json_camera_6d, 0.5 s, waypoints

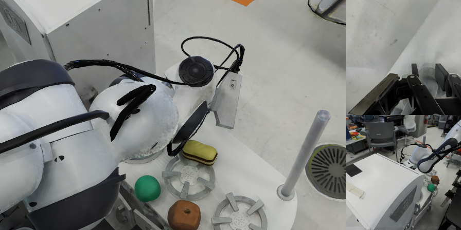R 58 -4 1161, 3 24 97, -17 96 -23, 30. Camera 1017, 0 -54 -84
{"arm": {"position": [0.058, -0.004, 1.161], "rotation": [0.984, 0.159, -0.074, -0.172, 0.957, -0.232], "gripper": 0.030}}

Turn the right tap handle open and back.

{"arm": {"position": [0.045, 0.009, 1.145], "rotation": [0.851, 0.505, -0.144, -0.524, 0.833, -0.175], "gripper": 0.030}}
